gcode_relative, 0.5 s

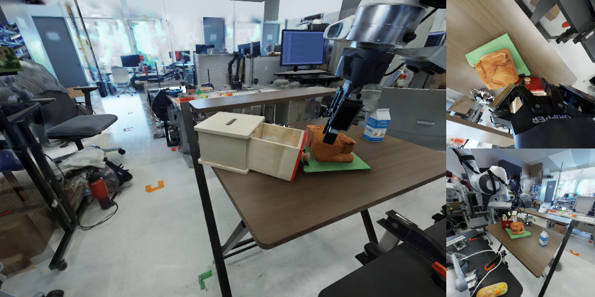R 514 111 110, 13 12 -98, -70 72 0, 48. Camera 244 441 268, 85 -27 -45, -32 -95 -4

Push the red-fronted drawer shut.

G91 G1 X10.0 Y10.2 Z-9.3 A0.4 B0.1 C0.0 S48.2
